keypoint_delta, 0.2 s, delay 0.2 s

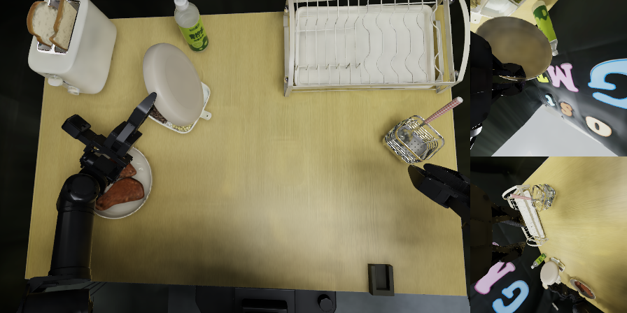R 290 585 44, -44 64 63, -86 -49 -9, 41. L -244 637 215, 67 -41 62, -1 -84 -55, 5. Camera 854, -9 99 12, 100 9 0

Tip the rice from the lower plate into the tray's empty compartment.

R500500500504502500496498500 L503488499507514504505506498
